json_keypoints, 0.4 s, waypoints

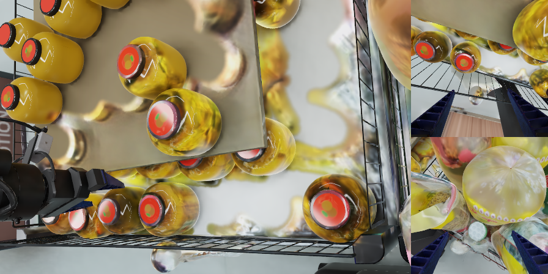R 248 -508 1103, 49 28 -82, 51 -86 1, 103. L 275 339 1008, -1 1 -100, 34 -94 -1, 89. Camera 272 -239 1547, 13 53 -84, -5 -84 -54
{"right": {"points": [188.4, -542.1, 1201.8, 216.4, -454.8, 1102.8, 279.1, -561.1, 1103.7]}, "left": {"points": [276.0, 338.0, 1127.6, 293.9, 288.1, 1006.9, 256.2, 390.8, 1008.4]}}

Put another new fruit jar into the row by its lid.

{"left": {"points": [403.3, 227.4, 1127.4, 421.5, 176.5, 1006.9, 383.6, 280.2, 1008.0]}}
